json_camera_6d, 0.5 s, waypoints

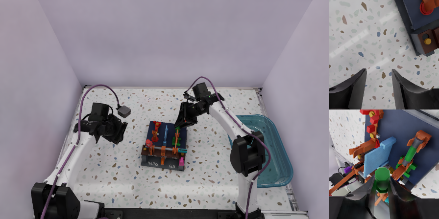R 64 75 968, -65 34 67, 76 28 59, 18. L -213 120 921, 30 10 95, 84 45 -31, 43. Camera 996, -1 -56 -83
{"right": {"position": [0.064, 0.075, 0.968], "rotation": [-0.012, -0.896, 0.444, 0.757, 0.282, 0.590], "gripper": 0.018}, "left": {"position": [-0.213, 0.120, 0.921], "rotation": [0.456, -0.889, -0.053, 0.838, 0.448, -0.311], "gripper": 0.043}}

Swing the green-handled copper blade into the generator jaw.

{"right": {"position": [0.067, 0.092, 0.988], "rotation": [0.024, -0.738, 0.675, 0.710, 0.488, 0.508], "gripper": 0.000}, "left": {"position": [-0.211, 0.109, 0.917], "rotation": [0.443, -0.893, -0.081, 0.838, 0.444, -0.318], "gripper": 0.043}}
